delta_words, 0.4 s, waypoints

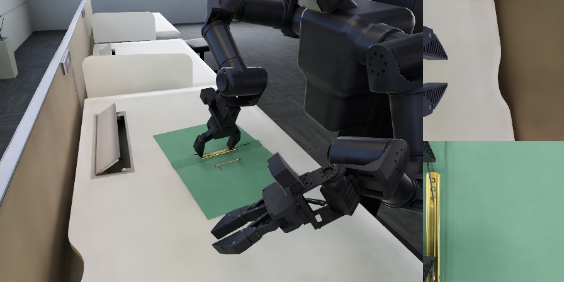R 10 597 920, -16 93 33, 90 0 44, 108. L 18 486 431, -82 56 -7, -6 3 100, 31. Camera 609, 0 51 86, 100 0 0

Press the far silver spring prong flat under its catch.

R left 1 down 6 away 2 tipaway 0 open 1 L right 0 close 1
